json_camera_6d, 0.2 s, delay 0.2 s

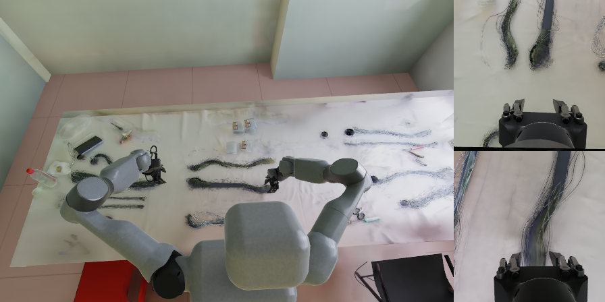R 240 225 1443, -22 51 84, -22 -86 46, 57. L -340 144 1317, 19 33 92, 10 93 -36, 60. Camera 1393, -2 -48 -88
{"right": {"position": [0.240, 0.225, 1.443], "rotation": [-0.952, 0.080, -0.295, -0.216, -0.859, 0.465], "gripper": 0.057}, "left": {"position": [-0.340, 0.144, 1.317], "rotation": [0.977, -0.161, -0.140, 0.102, 0.929, -0.355], "gripper": 0.060}}

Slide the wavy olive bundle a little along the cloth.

{"right": {"position": [0.240, 0.224, 1.442], "rotation": [-0.952, 0.081, -0.295, -0.217, -0.858, 0.465], "gripper": 0.017}, "left": {"position": [-0.340, 0.144, 1.317], "rotation": [0.977, -0.160, -0.141, 0.101, 0.930, -0.355], "gripper": 0.059}}
